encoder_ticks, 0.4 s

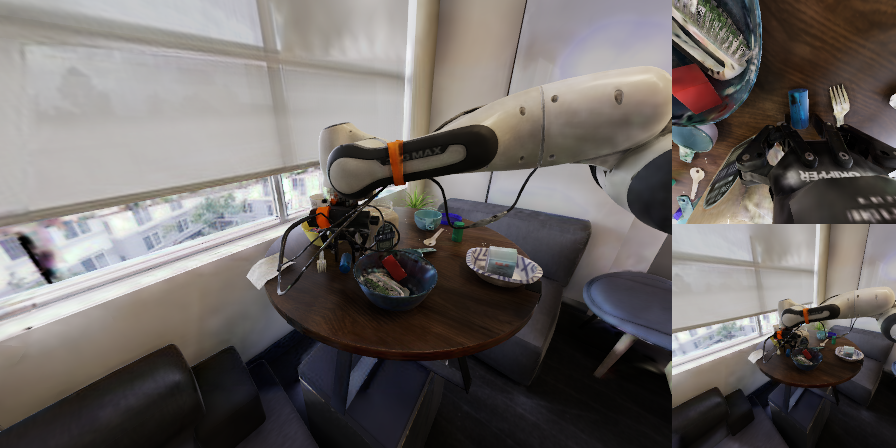R joints 15 51 -4 -50 -1 102 73, 765 167 17, 3 -4 -100, 85 52 0, 45. Camera 372 550 348, 69 -62 -38, -69 -72 -7
2221,2625,2005,1477,2040,3204,2878,45

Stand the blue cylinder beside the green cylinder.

2302,2569,1949,1362,1936,3286,2959,45
